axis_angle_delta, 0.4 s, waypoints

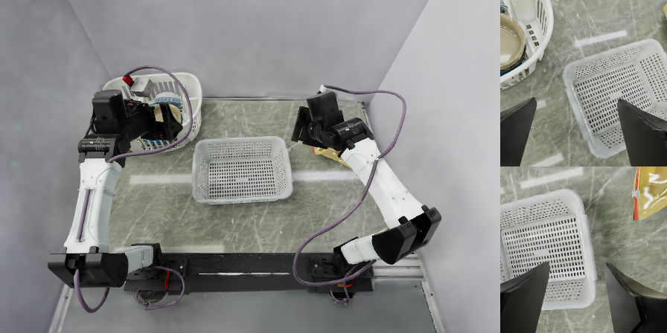R 339 -171 284, 71 7 -70, -12 -97 -22, 58. L 342 241 341, 80 -39 -45, -32 -92 23, 87. Camera -174 12 962, 51 -2 -86, -1 -100 1

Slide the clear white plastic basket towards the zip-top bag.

right position: 0.7 2.2 -5.2; rotation: -0.20 0.88 0.44 32.1; gripper: 5.8
